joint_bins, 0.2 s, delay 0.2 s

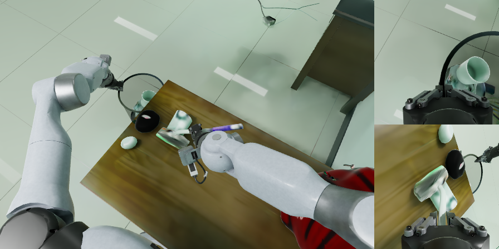R joints -131 -77 89 104 24 -22 -24, 467 167 164, 35 51 -78, 38 69 62, 19. L joints 157 46 -41 -35 -158 30 14, 567 643 -73, 33 8 -94, 41 -91 7, 5. Camera 132 -36 980, 38 25 -89, 55 -83 0

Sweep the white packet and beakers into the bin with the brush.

124 126 130 115 125 132 122 0 128 128 128 128 128 128 128 0
